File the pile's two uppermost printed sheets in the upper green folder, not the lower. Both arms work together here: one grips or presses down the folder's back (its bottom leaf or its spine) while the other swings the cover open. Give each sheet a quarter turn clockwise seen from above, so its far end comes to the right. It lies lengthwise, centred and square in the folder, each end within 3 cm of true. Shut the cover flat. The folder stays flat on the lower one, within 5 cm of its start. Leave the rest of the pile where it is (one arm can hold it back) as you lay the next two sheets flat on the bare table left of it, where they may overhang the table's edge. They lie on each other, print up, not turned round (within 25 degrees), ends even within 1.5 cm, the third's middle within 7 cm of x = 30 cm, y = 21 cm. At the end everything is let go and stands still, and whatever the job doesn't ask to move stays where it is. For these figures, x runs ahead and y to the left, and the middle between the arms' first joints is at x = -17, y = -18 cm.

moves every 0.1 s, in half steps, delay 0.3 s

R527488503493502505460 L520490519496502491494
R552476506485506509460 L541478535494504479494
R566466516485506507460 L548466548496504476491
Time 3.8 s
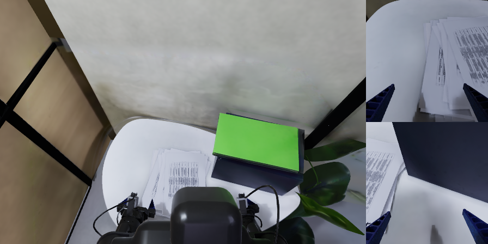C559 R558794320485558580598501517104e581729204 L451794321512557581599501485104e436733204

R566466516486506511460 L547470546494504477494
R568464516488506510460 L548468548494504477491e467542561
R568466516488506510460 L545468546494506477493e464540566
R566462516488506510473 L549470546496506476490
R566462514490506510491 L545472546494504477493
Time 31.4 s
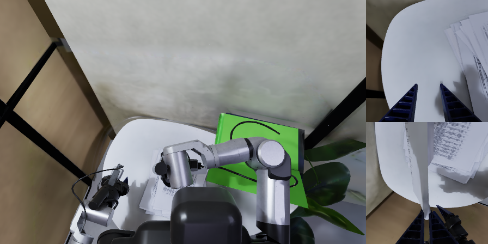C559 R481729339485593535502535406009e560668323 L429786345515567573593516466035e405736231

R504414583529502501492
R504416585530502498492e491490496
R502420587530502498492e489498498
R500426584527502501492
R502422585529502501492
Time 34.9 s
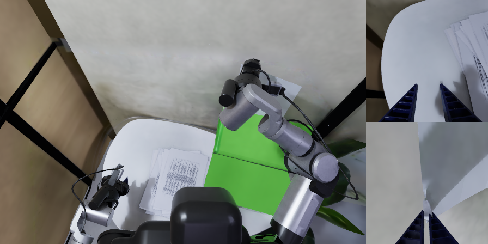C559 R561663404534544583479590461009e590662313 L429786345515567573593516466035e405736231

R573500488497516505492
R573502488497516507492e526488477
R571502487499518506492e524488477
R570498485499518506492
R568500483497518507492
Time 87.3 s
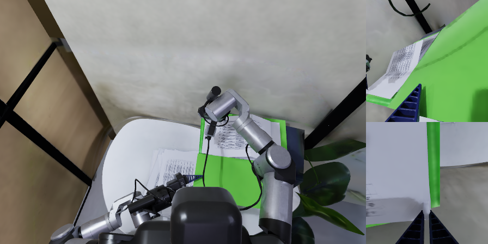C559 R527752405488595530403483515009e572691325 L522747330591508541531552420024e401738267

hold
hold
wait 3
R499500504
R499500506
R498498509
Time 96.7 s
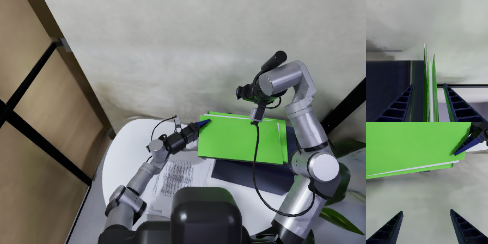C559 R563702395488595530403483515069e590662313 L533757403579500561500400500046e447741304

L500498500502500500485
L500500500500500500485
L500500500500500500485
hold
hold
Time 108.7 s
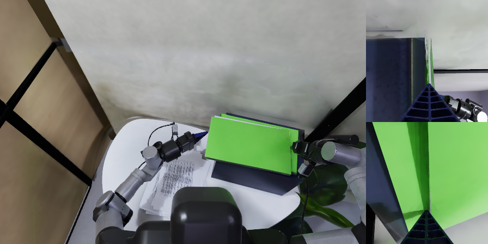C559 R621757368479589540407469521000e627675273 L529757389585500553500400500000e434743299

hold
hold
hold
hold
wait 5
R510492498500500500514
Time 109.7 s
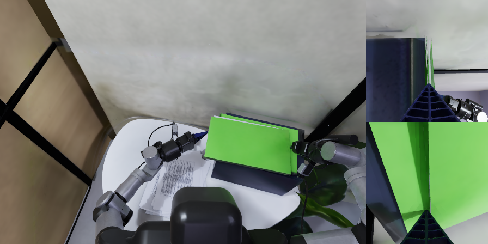C559 R621757368479589540407469521000e627675273 L529757389585500553500400500000e434743299

R519482494500500500506
R522458498500500500505
R519438503
R512426510504502497510 L508500499
R510428508504502497509 L514500499
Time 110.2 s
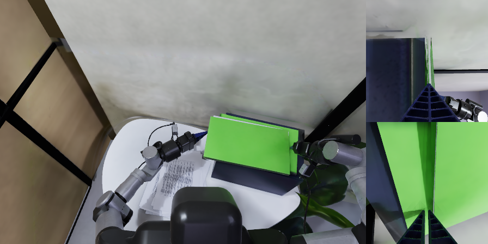C559 R622755366478590538407469520004e627674272 L529757389585500553500400500000e435743299

R506426509504502499519 L518500501
R508426509504502499515 L518502501
R506426509504500499522 L518502501
R503426507504502499515 L518502501
R503432507504502499522 L510502500
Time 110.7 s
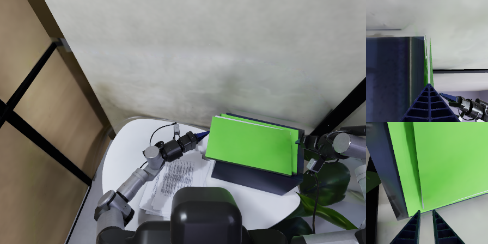C559 R622738366478590538407469520026e626670271 L533757389585500553500400500000e436743299

R503442507504502499515 L504504499
R503450507504502499508
R503468507
R505474507504500499515
R505474503504502499515
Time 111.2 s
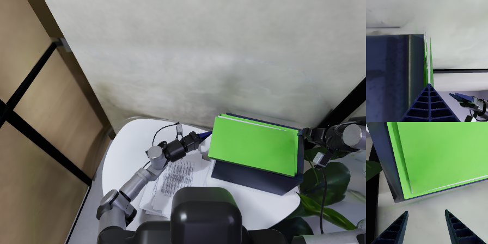C559 R622725367478590538407469521054e626669271 L535757389585500553500400500000e438743300

R503470506504502499508
R505474505
R503478506
R505480505
R505480503
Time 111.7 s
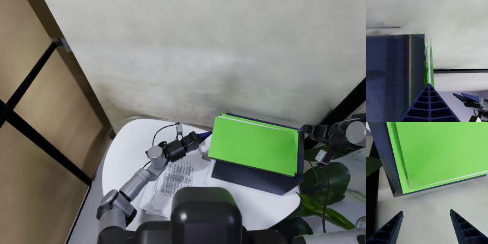C559 R622721367479590538407469520068e626668272 L535757389585500553500400500000e438743300

R505478505
R505480505
R503486506
R505490503
R505492503
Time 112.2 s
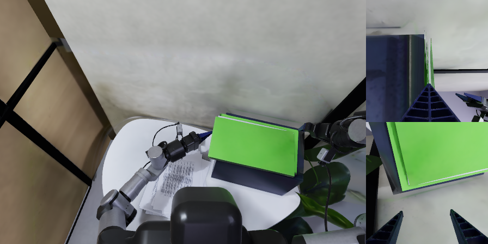C559 R622718367479590538407469520068e625668272 L535757389585500553500400500000e438743300

R505492503
R505492503
R505494503
R502496502
hold
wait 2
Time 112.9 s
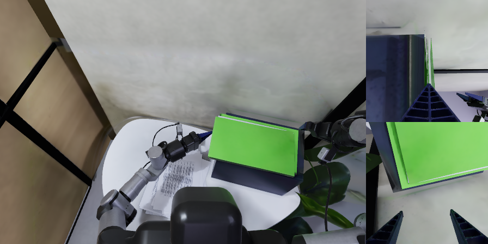C559 R622717367479589540407469521068e625668272 L535757389585500553500400500000e437744299

hold
L479500488
L459500475
L443500476498500502515
L441496479498502502515
L441508481498506511511
L445522480496508519500
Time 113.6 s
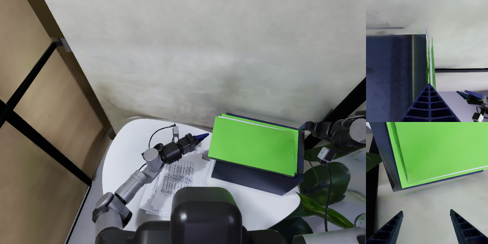C559 R622716368479589540407469520068e625668272 L528758386585501553501400500003e431743297

L453534478493510528500
L461540477494512532500
L463542478494514534500
L463544478495514536500
L463544478495514536500
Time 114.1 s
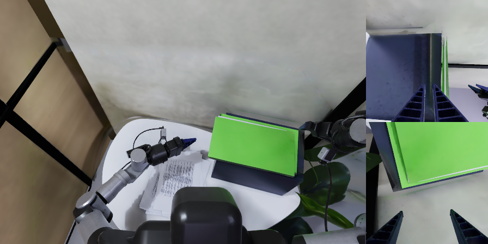C559 R622716368479589540407469521068e625668272 L512767381586523546524403506014e415732298

L463546478495512536500e481448520
L463544477497512535500e485452519
L465540474496512533500
L462540473497512535500
L462540471499512537500
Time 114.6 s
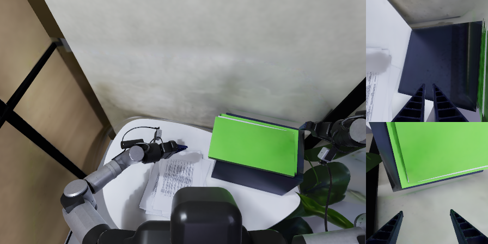C559 R622716368479589540407469521068e625668272 L503778376578550537551414506014e409718304

L461540469499512537500
L463538468498512535500
L463536466500512535500
L460534463501510536500
L462534458501510536500
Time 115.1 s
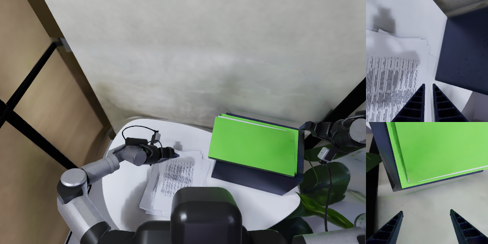C559 R622716368479589540407469521068e625668272 L492790369561574529577436502014e409705309

L462532458501510536500e507484507
L461532456501510536500e505498503
L467530453502508534500
L469528457502508532500
L473522462501508526500
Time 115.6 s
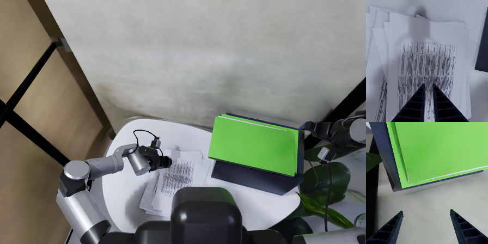C559 R622716367479589540407469521068e625668272 L480799360535590527594465495014e411698313

L478516472502506522500
L488510482502504512500
L493508485501504508500
L487510484500502512500
L488510482500502512500
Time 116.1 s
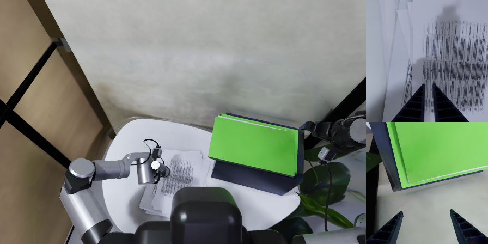C559 R622716368479589540407469521068e625668272 L474805352516595528598486489014e414699314

L491506487501502508500
L492506489501502506500
L494506489499502506500
L494506489499500506500e500516498
L494504491501500506500e499516496
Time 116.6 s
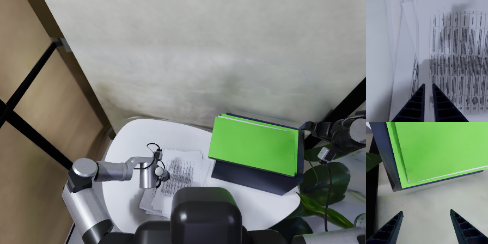C559 R622716368479589540407469521068e625668272 L471807350509595529599495487014e415700315

L496504491501502506500
L499502494
L500500498
hold
hold
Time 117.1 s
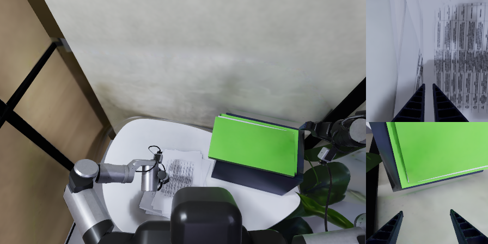C559 R622716368479589540407469521068e625668272 L469809348504596529599500486014e416703315

L496522503
L493548505
L490554502
L492544501
L496526503
L496514501e496518491
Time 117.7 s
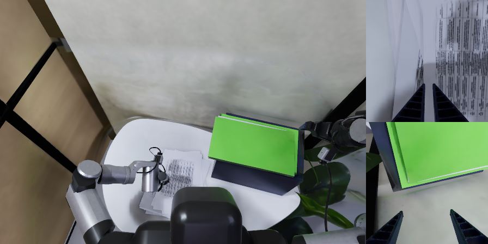C559 R622716368479589540407469521068e625668272 L468817348504596529599500486014e417707315

L498508502e494516491
L500508500
L500504502500500500486
L500502502500500500486
L500500502500500500492
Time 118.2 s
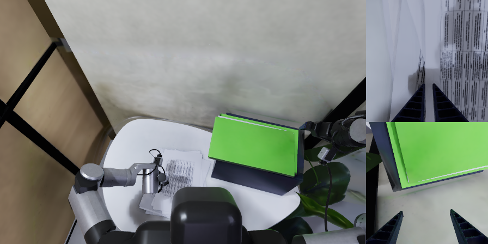C559 R622716368479589540407469521068e625668272 L468820348504596529599500486014e417711314

L500500500500500498492
L500498500500500498492
L494484501
L494468501
L493460503
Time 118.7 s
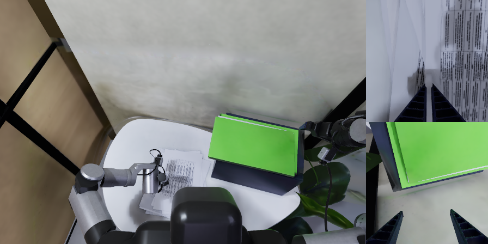C559 R622716368479589540407469521068e625668272 L468820349504596529599500486009e417710314

L493462503
L496478503
L500492502
hold
hold
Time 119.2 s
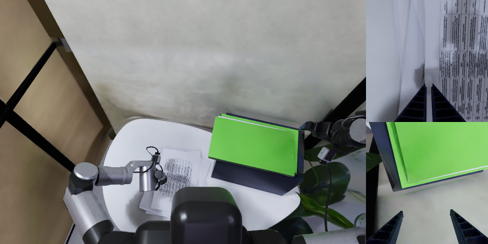C559 R622716368479589540407469521068e625668272 L466813349504596529599500486009e414706313

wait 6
L471498508501498504492
L442496515501498508492
L428498518501498508492
L428498518501498508492
L428498518501496508492
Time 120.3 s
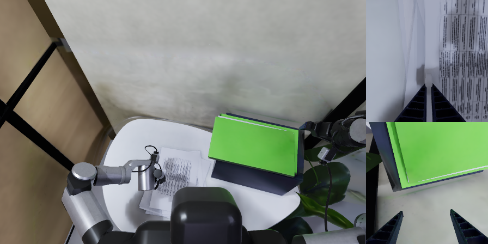C559 R622716368479589540407469521068e625668272 L460812350502596529599502486009e412704312

L430498519501496508492
L428500520501496508492e476498480
L428500520501496508492e475500478
L426500516500496508492
L428500518500496508492
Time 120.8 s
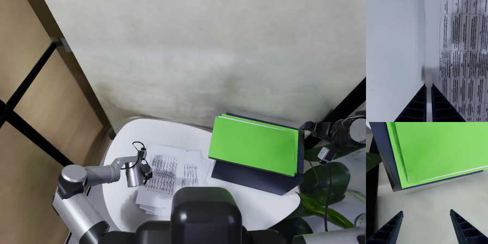C559 R622716368479589540407469521068e625668272 L443811355495595531599509487009e406700308

L426502520501496508492
L426502520501496508492
L426504518501496508492
L428504518501496508492
L426504518500496508492
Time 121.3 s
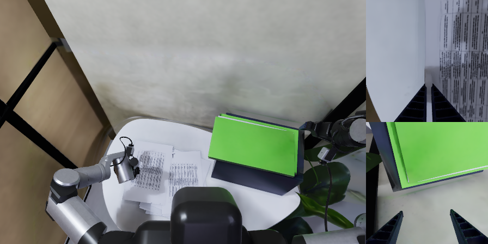C559 R622716368479589540407469521068e625668272 L425811360488594531598516490009e402699305

L424506518500496510492
L424506520502496510492e494516491
L428508518500496510492e494520491
L426508518500494508492
L428508520501496508492
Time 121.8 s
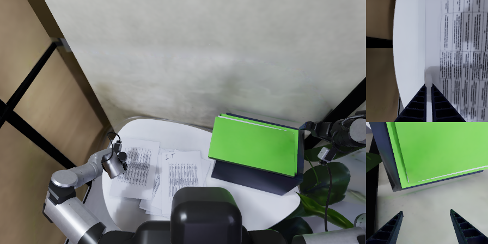C559 R622716368479589540407469521068e625668272 L407812365480593531597524492009e401700304

L456504513501496506492
L465512507
L463518507501500504492
L454516505501498506492
L474514501
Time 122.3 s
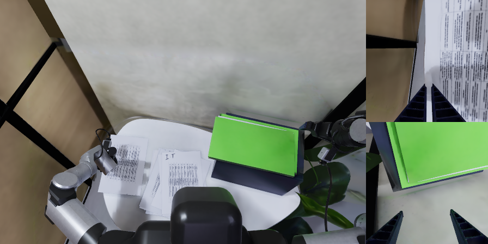C559 R622716368479589540407469521068e625668272 L394814369475592530596528494009e401703303

L480514502
L484518499
L484516499
L485514499
L488512500
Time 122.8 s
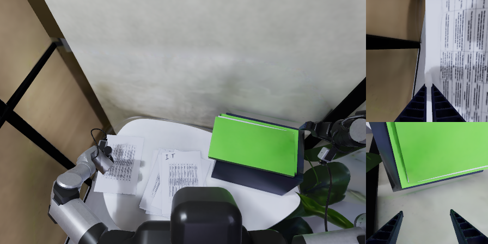C559 R622716368479589540407469521068e625668272 L387817370472591531595531495009e403706304

L490510500
L490510500
L490510500
L492508500
L496504501
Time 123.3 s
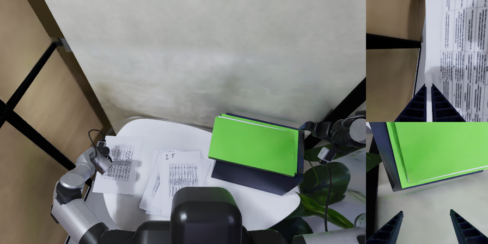C559 R622716368479589540407469521068e625668272 L384820370472591531595531495009e404709304

hold
hold
hold
L498504500500498500514
L498504500500500500510
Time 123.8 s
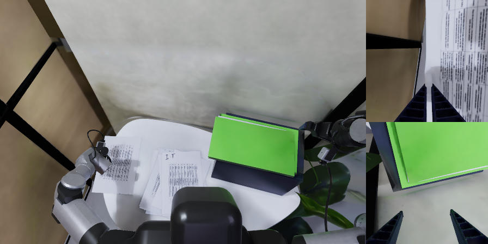C559 R622716368479589540407469521068e625668272 L383821370472591531595531495009e403709303

L518462497
L537420491500498498500
L559434491501500494500
L570472485500500492500
L571492476499500492500
L567492479499500492500
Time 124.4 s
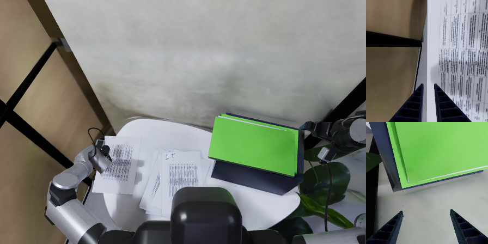C559 R622716368479589540407469521068e625668272 L389810369473591531596529497018e400702302

L567494479499500492500
L565494479501500494500e495504493
L567494477501500494500e495508493
L568496475499498492500
L567496477499498492500
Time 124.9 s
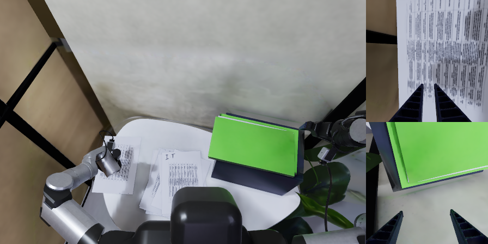C559 R622716368479589540407469521068e625668272 L406808364479593530597523498018e399699301

L567496479499498492500
L569494479500500492500
L569494479500500492500
L567496477499500492500
L567494479500500492500
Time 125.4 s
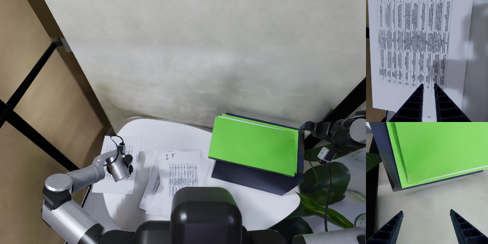C559 R622716368479589540407469521068e625668272 L423807358484594529599516501018e399700301

L567494479500498492500
L569496477499498492500e509522504
L567494479501500494500e511526504
L567496475500498492500
L567496475499500492500
